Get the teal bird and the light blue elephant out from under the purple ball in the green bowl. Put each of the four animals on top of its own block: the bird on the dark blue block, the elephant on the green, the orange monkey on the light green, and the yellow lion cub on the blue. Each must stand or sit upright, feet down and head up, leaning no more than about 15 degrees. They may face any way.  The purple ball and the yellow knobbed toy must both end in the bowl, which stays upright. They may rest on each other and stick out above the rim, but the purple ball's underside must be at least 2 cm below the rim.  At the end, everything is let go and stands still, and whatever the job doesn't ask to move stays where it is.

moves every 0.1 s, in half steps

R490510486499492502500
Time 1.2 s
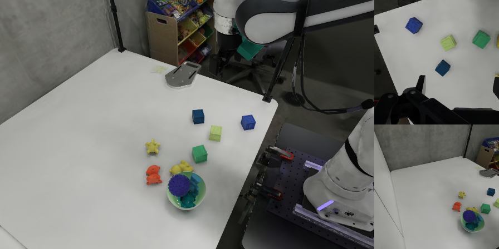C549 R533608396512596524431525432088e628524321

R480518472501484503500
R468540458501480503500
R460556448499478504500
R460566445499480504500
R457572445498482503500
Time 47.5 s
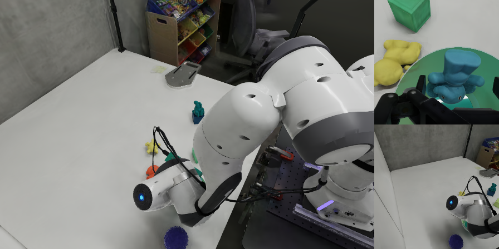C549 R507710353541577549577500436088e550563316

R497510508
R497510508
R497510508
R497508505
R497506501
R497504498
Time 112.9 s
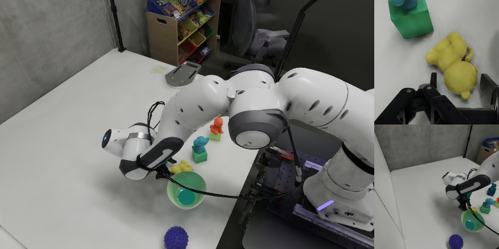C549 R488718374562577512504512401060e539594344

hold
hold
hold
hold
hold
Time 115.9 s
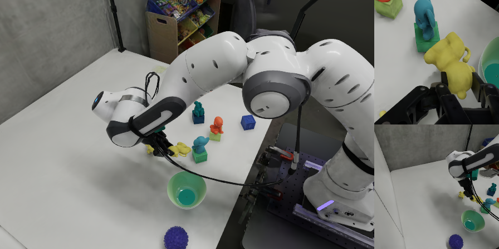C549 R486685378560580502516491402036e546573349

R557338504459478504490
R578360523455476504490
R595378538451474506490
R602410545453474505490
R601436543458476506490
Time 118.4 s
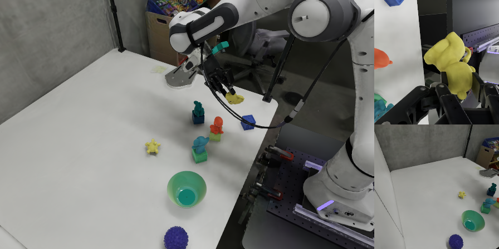C549 R545653421561568460556427462036e576549374

R576512555472478503490
R559510546477482502490
R558514550477482502490e497526527
R560516554475480502490e495532530
R564518559472476503490
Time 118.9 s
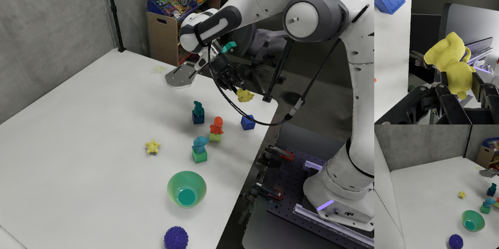C549 R558655429564562455561423480036e577553379

R568528561467476502490
R568538564465474503490
R560538558467478502490
R548556551467476502490
R539568542466476504490
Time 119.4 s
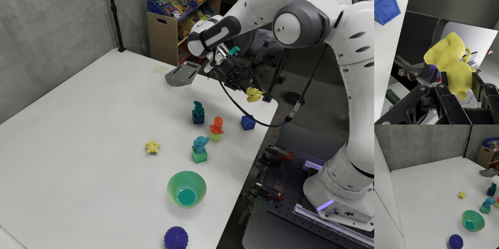C549 R570662438568554451564423503036e576562387

R527570535469476504490
R520580528469478504490
R513586523469478504490
R508586520469478504490
R504572519475482502490
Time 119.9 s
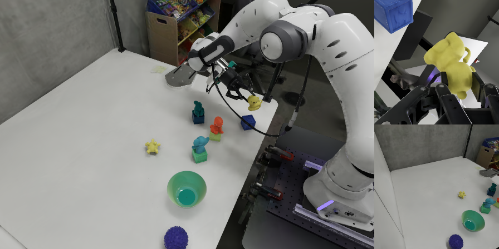C549 R574678440573546449564427524036e574576393

R502562518482486502490
R501550517489490502490
R499540516493492503490
R500532514493494503490
R498526513495494504490
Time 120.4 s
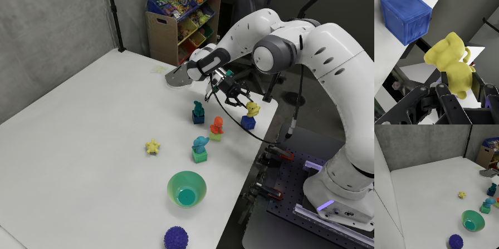C549 R574687441574543449563428531036e572586396

R500524512496494502490
R501522510496494502490
R501522510496494502490
R502522511496494502490
R502520511496494502490
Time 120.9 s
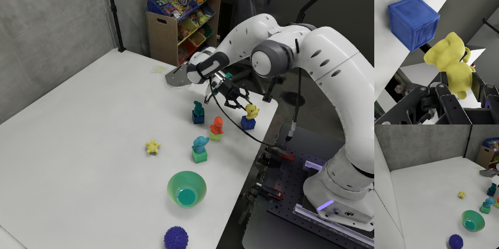C549 R574691441575543449562429532036e572590396

R502514511496494502490
R501508510496494502490
R501502510496496502490
R502500508
R502500508
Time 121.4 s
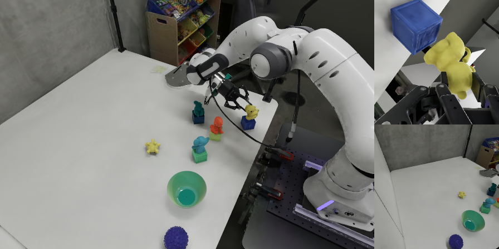C549 R574692442575542449562429532036e572592397

R502500508
R501500506
hold
hold
hold
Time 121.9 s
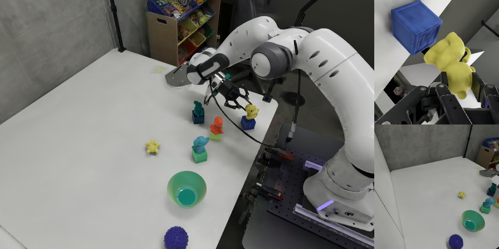C549 R574692443575543450563430534036e572593397

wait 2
R500506500
R497512501
R497518501501500498490
R496518502
R496518502
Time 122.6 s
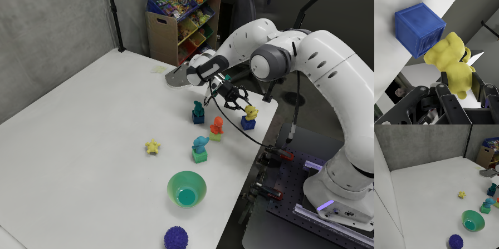C549 R574694443575542450562430535036e572594397

R496518502
R497518501
R499518502
R499512502
R497508501
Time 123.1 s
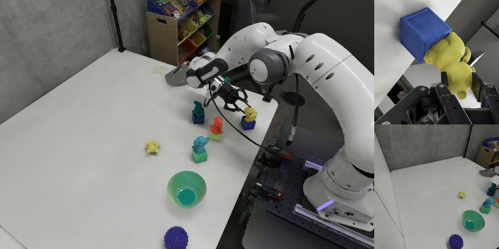C549 R574697443575542450562430535036e572597398

R499504502
R499504502
R499504502
R499504502
R499504502
R499504502
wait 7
R499502502503500499527
R499502502503500499527
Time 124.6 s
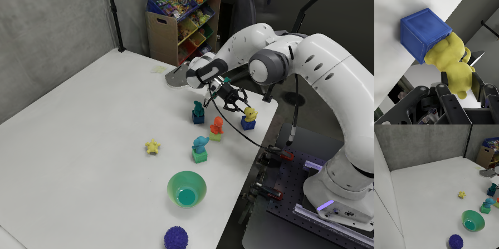C549 R574697443575542450562430534039e572598398

R499502502503500499527
R500502500500500500519
R501498498500500500511
R499496497
R498496499
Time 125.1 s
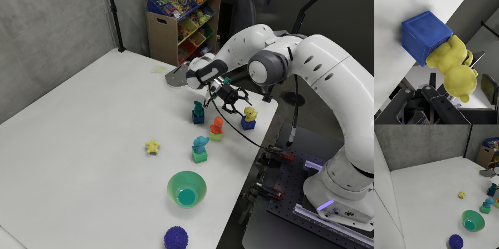C549 R574698443576542450562429534063e571598397

R498496499
R499496497
R499496497
R499496497
R499496497
R499496497
R480482506
R460468514501500503500
R430450516505500511500
R406440515510502518500
R400446496513502523525
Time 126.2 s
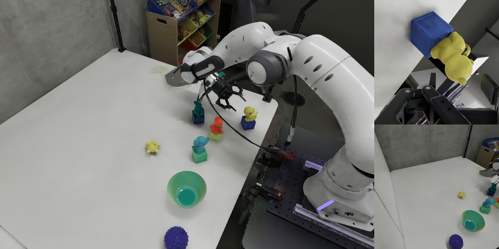C549 R564693447574549453566431531064e570597396

R402450479514504526525
R408460466516504527523
R440472463511504519514
R446480455510504518505
R444486451510504518500
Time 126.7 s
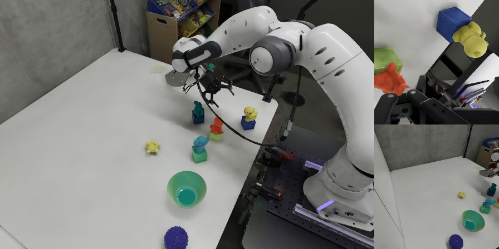C549 R547686444565564458576439524088e568585392

R432490446512506522500
R448490452509504515500
R445488449511504517500
R438488449512504518500
R428490446513504520500
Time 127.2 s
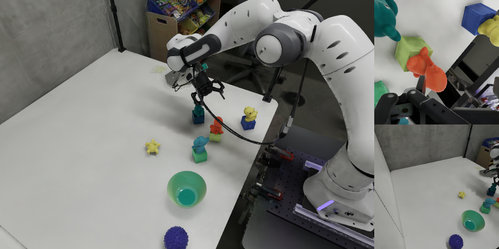C549 R533685438556575463583447518088e568575388

R447490453509502515500
R445490452511502517500
R440494453511504519500
R429496448513504520500
R448494456509504515500
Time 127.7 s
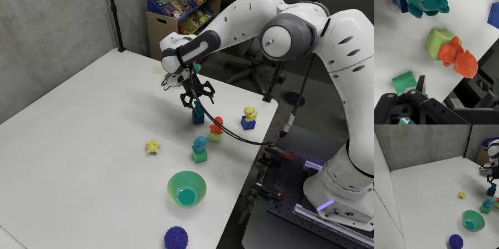C549 R520685431546583469589456513088e568569384

R444492454509502515500
R437494454512502518500
R428496450513504520500
R446496458509502515500
R446494455509502515500
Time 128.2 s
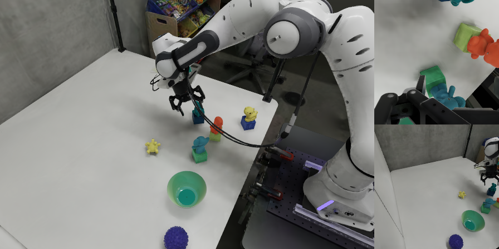C549 R507684425536590476593465510088e567564380

R439496455511504517500
R426496452513504520500
R444496458509502515500
R443494455511502517500
R438494457511504517500
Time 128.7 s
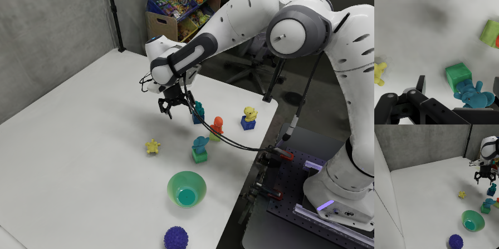C549 R493685419526595483597475507088e565562376

R428496453513504520500
R445496459509502515500
R443496455509502515500
R438496457511502517500
R427496454512502518500
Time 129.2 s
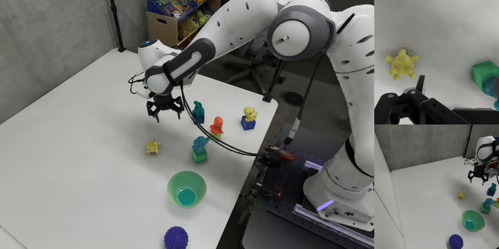C549 R480684413514598489599486504088e563560372

R447496460508502513500
R443496460508502513500
R439498462510502514500
R435500464512502515500
R444504465511500512500
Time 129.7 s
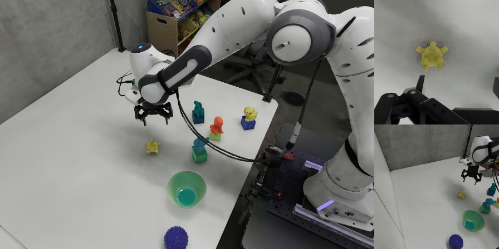C549 R467683406504600495600496502088e561560368

R459520475509500508500
R474534485507500504500
R484542495505500503500
R488544500
R490540501
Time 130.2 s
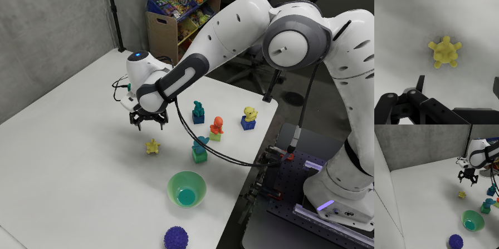C549 R463687403501600497600499502088e559562367

R487534501
R486528500506500502500
R483526501506500502500
R483526501506500502500
R486522503
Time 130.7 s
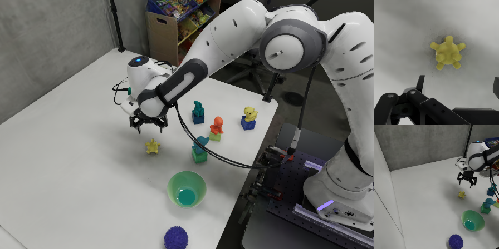C549 R462691402500600498600500502088e557564367

R488518504
R488514507
R488512507
R489510505
R493508503
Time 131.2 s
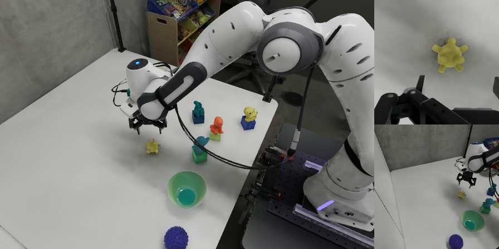C549 R461692402500600499600500502088e556566367

R496504502
hold
hold
hold
hold
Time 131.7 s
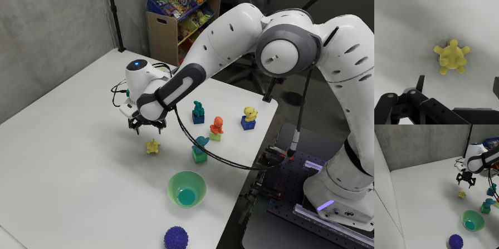C549 R460693403500600500600500502088e556567367

hold
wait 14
R496528502500500500484
R490556508500500500484
R486568510500500500487
R482582512
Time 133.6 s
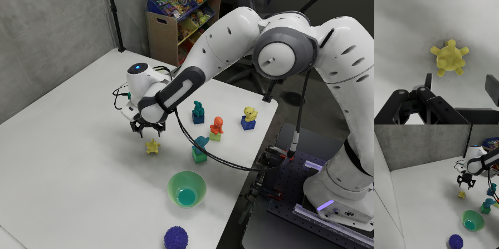C549 R461697402501600499600499502072e555569368

R477580513
R475572512
R476554511
R475544510
R476536511
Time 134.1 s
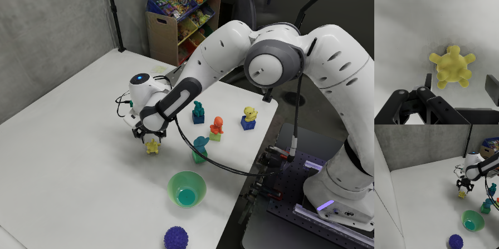C549 R461708403501600498600499502072e552576369

R476534511
R479534510
R479534510
R486528507
R492520504
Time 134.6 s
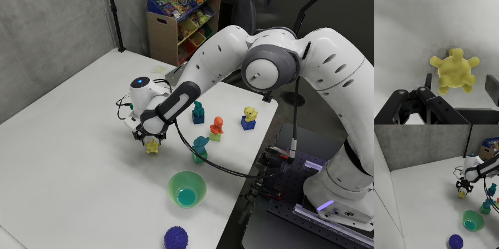C549 R461711403501600499600499502072e551579370

R493514503
R493512503
R493510503
R493510503
R495510504
R495512504
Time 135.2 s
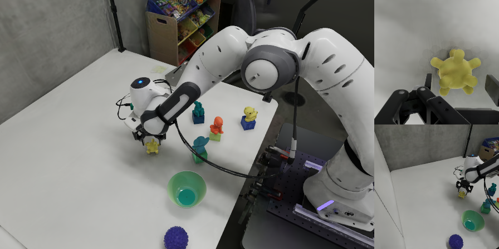C549 R461712403500600499600500502072e551579370

R496510502
R497510501
R497506501
hold
hold
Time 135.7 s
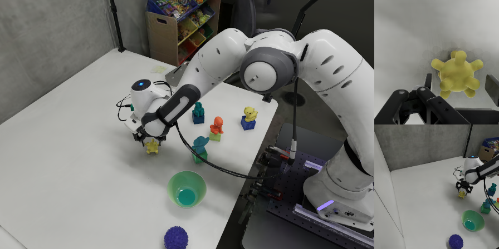C549 R460713403500600500600500502072e551580370

R497496501
hold
hold
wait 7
R503500499498500499460
R503500499498500499460
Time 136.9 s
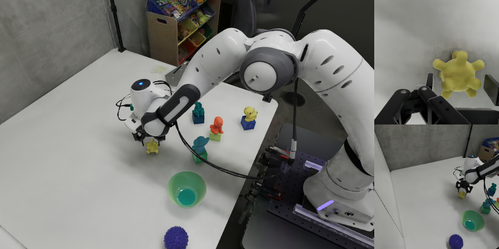C549 R460713403499600500600501502064e551580369

R503500499498500499460
R503500499498500499460
R503500499498500499460
R503500499498500499460
R503502499498500499460
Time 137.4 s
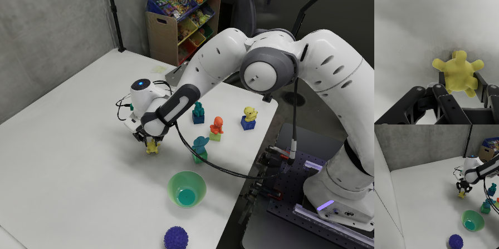C549 R460713403499600500600501502042e551580369

R503502499498500499460
hold
hold
hold
hold
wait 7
